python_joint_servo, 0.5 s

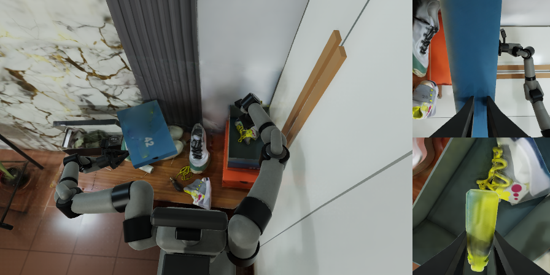R joints -76 21 -70 -50 43 66 -42, 549 -203 312, 6 5 -100, 60 -80 -1, 25. L joints -11 72 -20 -70 83 60 -89, 372 367 273, 46 -89 2, -2 1 100, 13. Camera -117 -41 1346, 49 3 -87, 8 -100 1
right.servo_j([-1.330, 0.365, -1.224, -0.878, 0.749, 1.149, -0.739])
right.gripper.move(0.025)
left.servo_j([-0.189, 1.259, -0.345, -1.226, 1.442, 1.049, -1.560])
left.gripper.move(0.013)

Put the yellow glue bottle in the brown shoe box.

right.servo_j([-1.314, 0.366, -1.200, -0.842, 0.766, 1.169, -0.703])
right.gripper.move(0.000)
left.servo_j([-0.188, 1.257, -0.343, -1.230, 1.426, 1.069, -1.551])
left.gripper.move(0.000)
